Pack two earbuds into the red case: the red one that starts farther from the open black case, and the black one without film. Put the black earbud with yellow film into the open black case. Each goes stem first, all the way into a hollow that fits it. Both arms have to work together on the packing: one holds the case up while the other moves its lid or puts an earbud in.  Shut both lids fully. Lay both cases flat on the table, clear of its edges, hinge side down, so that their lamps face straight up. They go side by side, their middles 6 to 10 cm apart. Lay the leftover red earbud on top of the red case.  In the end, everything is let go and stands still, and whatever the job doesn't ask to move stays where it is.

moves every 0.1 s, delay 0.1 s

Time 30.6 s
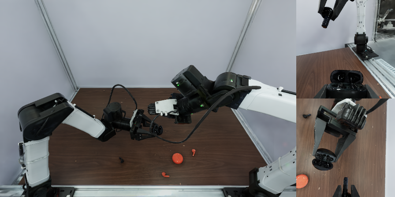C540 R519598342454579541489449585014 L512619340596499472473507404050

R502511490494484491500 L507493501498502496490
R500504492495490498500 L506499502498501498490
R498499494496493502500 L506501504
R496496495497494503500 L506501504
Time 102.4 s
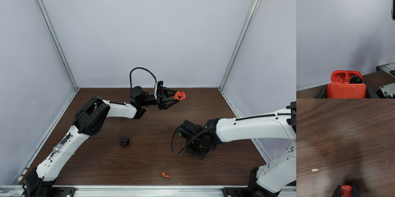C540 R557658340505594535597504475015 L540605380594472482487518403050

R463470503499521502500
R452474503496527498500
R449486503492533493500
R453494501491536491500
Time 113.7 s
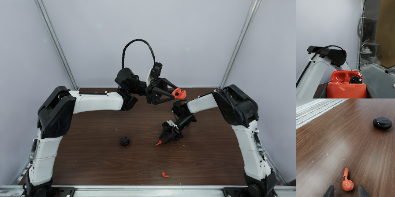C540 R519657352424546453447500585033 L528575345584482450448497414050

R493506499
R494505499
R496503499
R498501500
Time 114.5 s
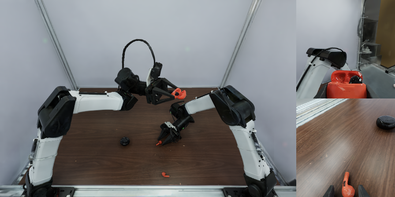C540 R518659351425546452446500584033 L528575345584482450448497414050

hold
hold
hold
hold
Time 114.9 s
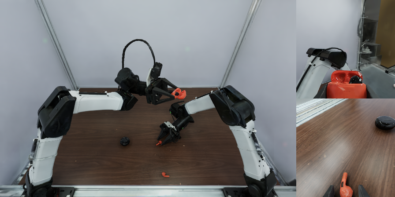C540 R517659351425546452446500584033 L528575345584482450448497414050

hold
hold
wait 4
R500500499500499500491
R500500499500499500491
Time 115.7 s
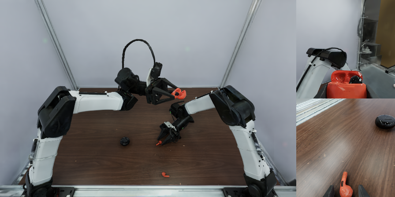C540 R517659351425546452446500584032 L528575345584482450448497414050

R500500499500500500493
hold
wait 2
R501500500500500500490
R501500500500500500490
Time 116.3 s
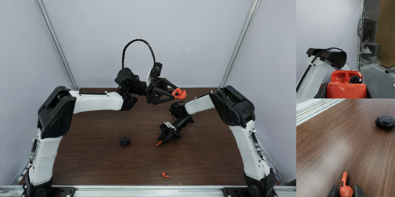C540 R517659351425546452446500584023 L528575345584482450448497414050

R501500500500500500493
hold
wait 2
R500500500500500500494
R500500500500500500494
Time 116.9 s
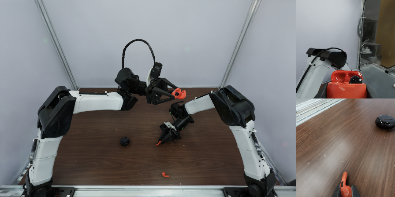C540 R517659351425546452446500584015 L528575345584482450448497414050

R500500500500500500495
R500500500500500500505
hold
R500498500
R500496500
R502489499502500501500
R503481499504501502500
R513466497506505503500
R520452498510509504500
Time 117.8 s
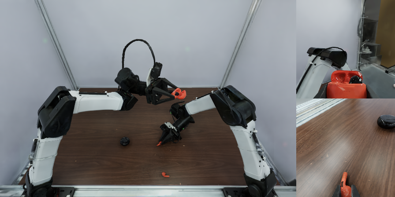C540 R519658349426547452446501584015 L528575345584482450448497414050

R534439499512517503500 L496502500499498500490
R545433503513523502500 L493504500498496500490
R552432503511530500500 L483516500496491501490
R554433502508533497500 L473524499495486500490
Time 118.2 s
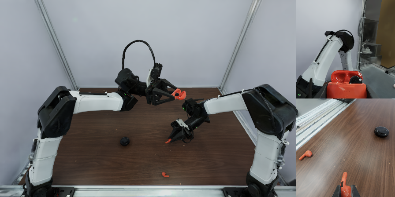C540 R530642344419549467458492591015 L528577346585482451449494414050

R548433498503535493500 L466534497496482499490
R544432496499536490500 L463539497500480496490
R529432493494533484500 L472550500503482496490
R518434491490531480500 L482560502505486496490
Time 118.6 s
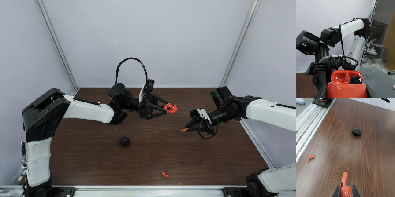C540 R544618341416554499488482598015 L521592342592484464462483409050

R499438498492525478500 L503550500508494496490
R486448498494519477500 L520546498509500496490
R484473502494515479500 L530529494509505498490
R485490508495512482500 L534505491511508496490
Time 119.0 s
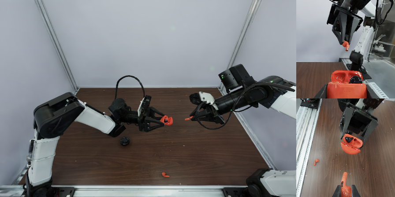C540 R542596338427567511501484599015 L521610344594485470468483407050

R494504512496511487500 L524489491510507495490
R498502511499508492500 L513489494508506497490
R499495511501506497500 L504502496504504500490
R498490510503504500500 L501510497502503502490
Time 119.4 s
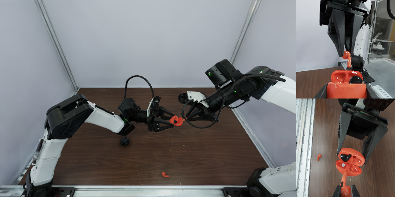C540 R540599338438578510505491599015 L529607342592483464462493408050

R496489510503503502500 L500510498501502502490
R495490509503503502500 L499509498
R495489509504503502500 L499507498
R495490508503502502500 L499507498
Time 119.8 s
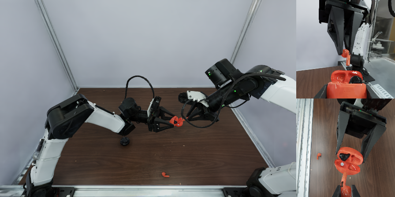C540 R540598338440579511507491599015 L530607342592483464462493408050

R495493506503501502500 L499507498
R496496505 L499506499
R497498503 L499504499
R498499502
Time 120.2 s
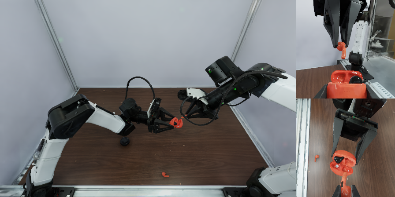C540 R539597340439578514509489599015 L530609341591485462461494408050

hold
hold
hold
hold
